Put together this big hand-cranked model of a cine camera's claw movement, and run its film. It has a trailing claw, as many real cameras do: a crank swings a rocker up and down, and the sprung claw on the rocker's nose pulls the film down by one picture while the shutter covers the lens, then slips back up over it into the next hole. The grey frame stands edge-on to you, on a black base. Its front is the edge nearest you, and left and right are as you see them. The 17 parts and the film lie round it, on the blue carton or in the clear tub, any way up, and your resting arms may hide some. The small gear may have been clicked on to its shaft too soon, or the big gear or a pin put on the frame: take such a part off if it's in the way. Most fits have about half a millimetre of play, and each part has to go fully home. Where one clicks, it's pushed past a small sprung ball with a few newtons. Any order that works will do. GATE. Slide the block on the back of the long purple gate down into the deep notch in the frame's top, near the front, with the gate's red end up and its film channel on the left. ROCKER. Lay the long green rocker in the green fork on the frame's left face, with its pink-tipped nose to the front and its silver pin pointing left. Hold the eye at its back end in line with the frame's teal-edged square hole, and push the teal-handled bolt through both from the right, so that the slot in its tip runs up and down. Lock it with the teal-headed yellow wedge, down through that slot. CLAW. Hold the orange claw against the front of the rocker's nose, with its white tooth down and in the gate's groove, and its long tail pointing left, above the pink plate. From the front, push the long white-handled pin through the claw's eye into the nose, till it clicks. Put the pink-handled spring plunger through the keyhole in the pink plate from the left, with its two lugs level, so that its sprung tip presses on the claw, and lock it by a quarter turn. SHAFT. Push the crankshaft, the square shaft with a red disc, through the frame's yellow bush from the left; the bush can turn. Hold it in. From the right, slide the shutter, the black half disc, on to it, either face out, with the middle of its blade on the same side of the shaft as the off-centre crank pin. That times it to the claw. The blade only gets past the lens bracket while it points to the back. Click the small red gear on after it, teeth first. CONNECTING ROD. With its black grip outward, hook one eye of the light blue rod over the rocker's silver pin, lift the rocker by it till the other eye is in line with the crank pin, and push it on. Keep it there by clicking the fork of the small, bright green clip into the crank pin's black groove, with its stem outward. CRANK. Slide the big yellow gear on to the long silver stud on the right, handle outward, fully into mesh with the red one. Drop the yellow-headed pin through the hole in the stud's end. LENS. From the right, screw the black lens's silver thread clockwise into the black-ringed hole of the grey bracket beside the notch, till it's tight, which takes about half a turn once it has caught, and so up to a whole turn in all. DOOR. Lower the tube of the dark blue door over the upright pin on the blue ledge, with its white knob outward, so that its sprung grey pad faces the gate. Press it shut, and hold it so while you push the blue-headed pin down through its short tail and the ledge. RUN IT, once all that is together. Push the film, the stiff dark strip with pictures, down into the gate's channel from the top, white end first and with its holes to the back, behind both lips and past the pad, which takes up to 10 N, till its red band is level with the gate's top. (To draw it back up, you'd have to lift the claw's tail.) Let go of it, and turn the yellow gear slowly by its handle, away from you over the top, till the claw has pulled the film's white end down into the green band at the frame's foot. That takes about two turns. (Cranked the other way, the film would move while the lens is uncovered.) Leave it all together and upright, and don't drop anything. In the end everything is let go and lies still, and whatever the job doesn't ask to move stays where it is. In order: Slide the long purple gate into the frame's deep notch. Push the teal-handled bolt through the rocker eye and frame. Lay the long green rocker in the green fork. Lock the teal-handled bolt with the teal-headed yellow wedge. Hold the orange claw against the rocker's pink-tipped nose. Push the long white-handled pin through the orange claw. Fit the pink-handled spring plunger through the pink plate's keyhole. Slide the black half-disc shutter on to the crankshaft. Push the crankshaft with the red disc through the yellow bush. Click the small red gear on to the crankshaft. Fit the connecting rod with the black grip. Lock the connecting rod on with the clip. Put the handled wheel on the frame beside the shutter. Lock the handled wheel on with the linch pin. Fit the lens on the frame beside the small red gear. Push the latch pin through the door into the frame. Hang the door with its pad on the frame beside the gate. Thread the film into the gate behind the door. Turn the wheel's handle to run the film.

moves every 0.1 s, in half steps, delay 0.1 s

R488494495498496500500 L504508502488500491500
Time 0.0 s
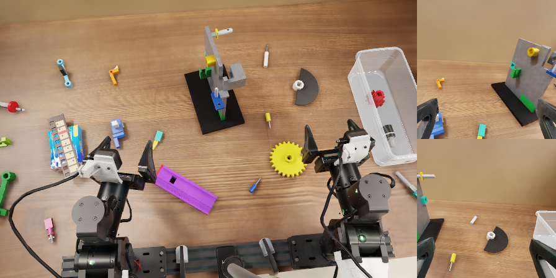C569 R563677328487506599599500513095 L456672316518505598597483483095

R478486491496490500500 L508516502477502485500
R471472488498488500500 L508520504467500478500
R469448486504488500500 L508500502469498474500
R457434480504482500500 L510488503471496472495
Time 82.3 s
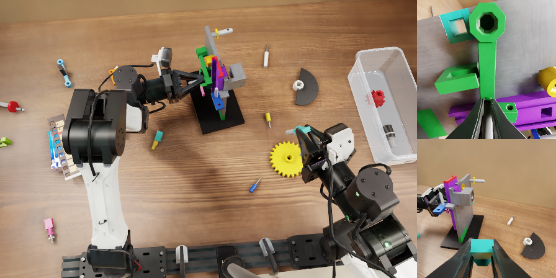C569 R545664319460516590592501540018 L493690367597498525504402479008

L494526504494498500500
L494526502492498500500
L494532504490498499500
L494536504490496499500
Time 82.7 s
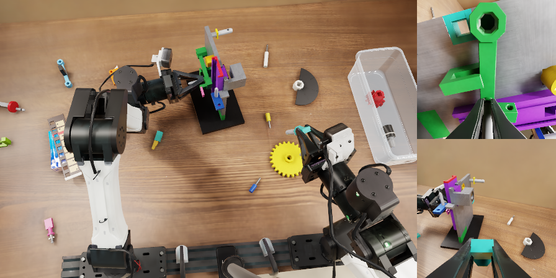C569 R545664319460516590592501540018 L493691368597498524504403476008

L494536504488496499500
L496534504486496499500
L496522502490496499500
L496512502492496500500
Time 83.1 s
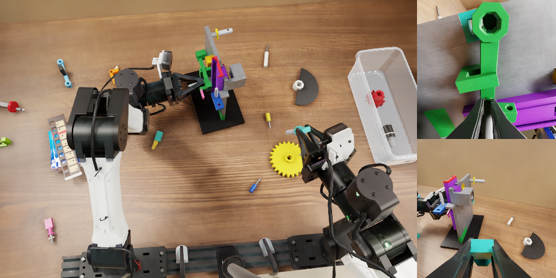C569 R545664319460516590592501540018 L493694368597498525504403478008

L496512502492496500500
L496512502492498500500
L496512502492498500500
L496512502494498500500
L496510502494498500500
L496510502494498500500
L496508502
L496508502
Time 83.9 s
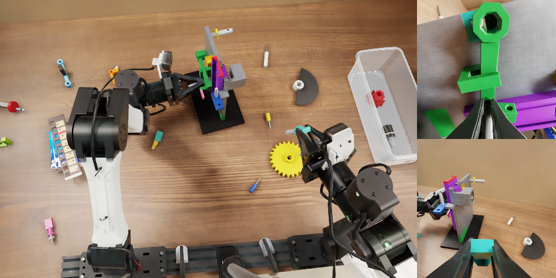C569 R545664319460516590592501540018 L493694368597498525504402479008

L496508500
L498506500
L498504500
hold
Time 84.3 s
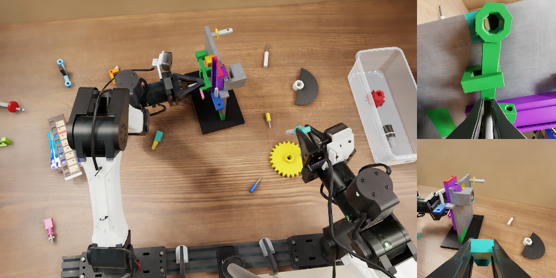C569 R545664319460516590592501540018 L493695368597499525504402481008

hold
L500492496
L500494496
L500494496
L500494496
L500494496
L500494496
L500494496
L500494496
R499506522493498514490 L500494498
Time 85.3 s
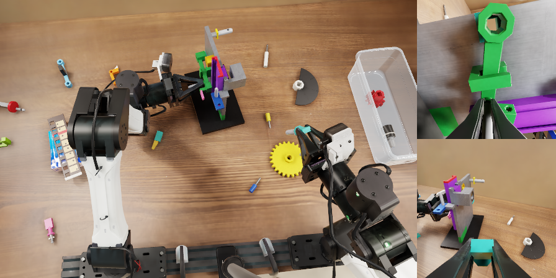C569 R545664319460516590592501540018 L492696368597499526504402483008

R498512546485498525490 L502496498
R491528560476494535490 L500494498
R479548559468486540490 L500494498
R473554555466484542490 L500496500
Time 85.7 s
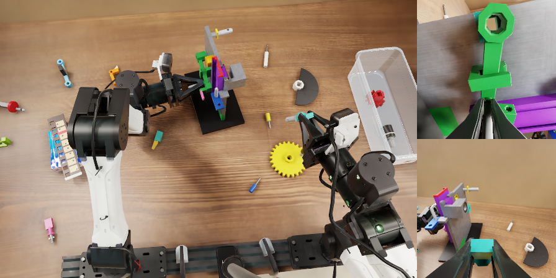C569 R546661329460513591591515538018 L493696368597499526504402483008

R473560553464484544490 L500496500
R477560551464484544490 L500496500
R481556551464486546490 L500494500
R481554549464486546490 L500496500
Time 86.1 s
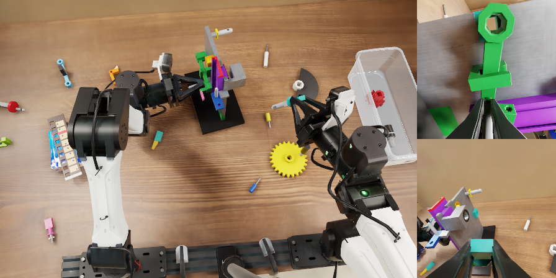C569 R543666340453515587584539538018 L493696368597499526504402483008

R481546549466488546490 L500496500
R483534551470488546490 L500496500
R485520555472490547490 L500496500
R485512557473490549490 L500496500
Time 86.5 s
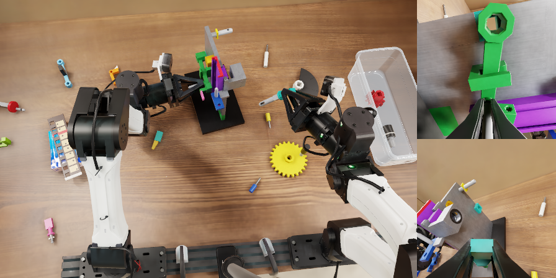C569 R541674349446518582571563533018 L493696368597499526504402483008

R485514557473490549490 L500496500
R487518559474490547490 L500496500
R487520559472490547490 L500496500
R481524563472490547490 L500496500
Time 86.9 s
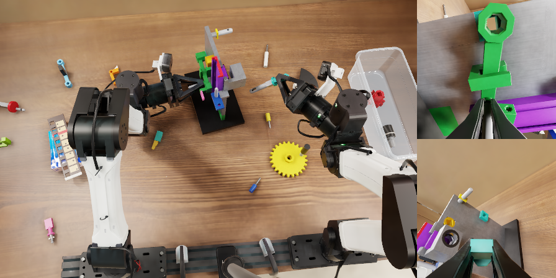C569 R538676360440514579553580526018 L493696368597499526504402483008

R472530567472488547490 L500496500
R480526545476490533490 L500496500
R480532543476492531490
R475528551482492531490
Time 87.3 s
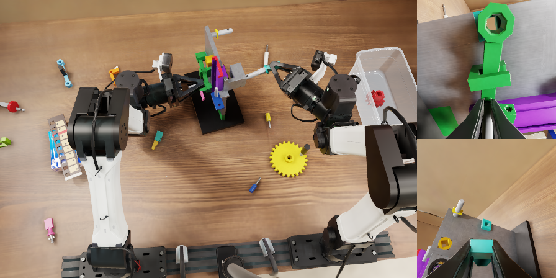C569 R536680370436511576537591518018 L493696368597499526504402482008

R475534555482492529490
R471544555478490529490
R469540558478488531490
R469536554480488529490
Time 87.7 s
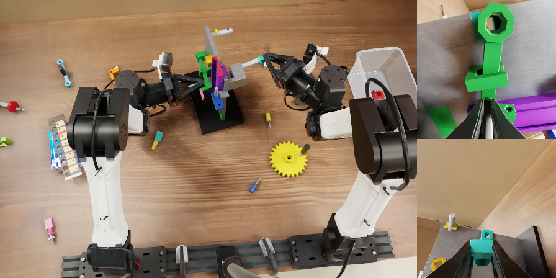C569 R533685382433507574522597511018 L493695368597499526504402482008

R469538548481490527490
R474534541483490523490
R476532537485492521490
R480528529487492519490
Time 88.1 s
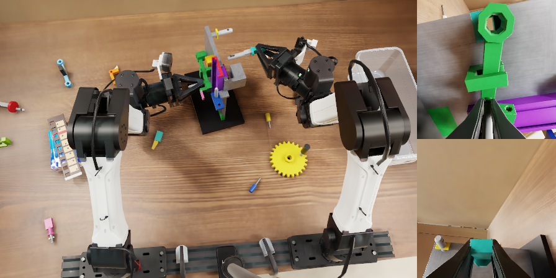C569 R529689390430504571510599504018 L493695368597499526504402482008

R483524519489492513490
R481520513491494512490
R480518507494494508490
R480520507494494508490
